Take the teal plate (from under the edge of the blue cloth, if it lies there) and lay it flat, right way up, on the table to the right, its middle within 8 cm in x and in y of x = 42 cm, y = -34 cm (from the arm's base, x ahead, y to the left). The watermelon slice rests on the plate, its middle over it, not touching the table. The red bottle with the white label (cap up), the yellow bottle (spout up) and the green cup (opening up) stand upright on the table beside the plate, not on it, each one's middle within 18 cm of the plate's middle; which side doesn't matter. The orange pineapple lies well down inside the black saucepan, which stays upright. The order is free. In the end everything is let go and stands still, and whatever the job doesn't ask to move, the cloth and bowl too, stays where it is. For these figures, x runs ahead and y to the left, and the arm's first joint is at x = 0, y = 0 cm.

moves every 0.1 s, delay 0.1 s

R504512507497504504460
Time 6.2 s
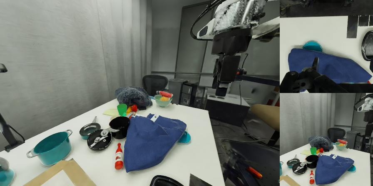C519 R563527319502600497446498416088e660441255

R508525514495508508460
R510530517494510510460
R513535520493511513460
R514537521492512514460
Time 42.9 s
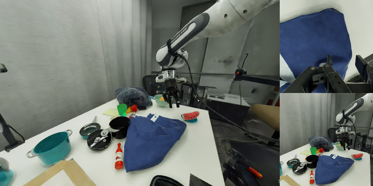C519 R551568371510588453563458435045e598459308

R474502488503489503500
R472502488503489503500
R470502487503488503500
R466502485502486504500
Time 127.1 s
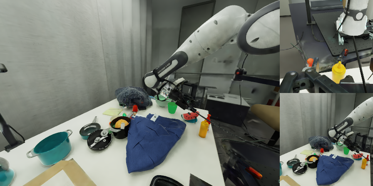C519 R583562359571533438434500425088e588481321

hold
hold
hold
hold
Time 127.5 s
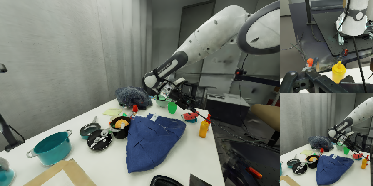C519 R583562359571533438434500425088e588481321

done
